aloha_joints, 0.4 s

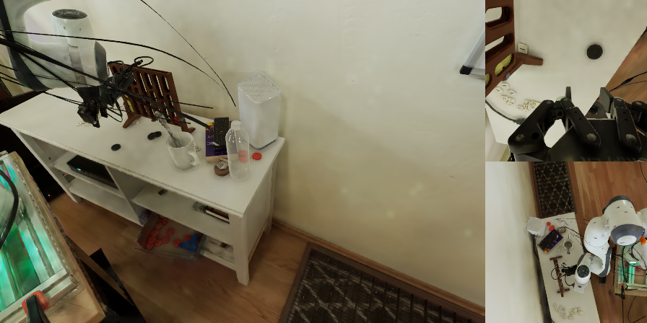R joints -27 42 40 -145 -64 172 -55, 333 265 110, -9 32 -94, -83 -55 -11, 49. Camera 182 -577 570, 50 52 -70, 69 -72 -4
[-0.475, 0.727, 0.698, -2.534, -1.111, 3.003, -0.956, 0.55]

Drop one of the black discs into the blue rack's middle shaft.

[-0.643, 0.941, 0.623, -2.533, -1.069, 3.161, -0.969, 0.55]
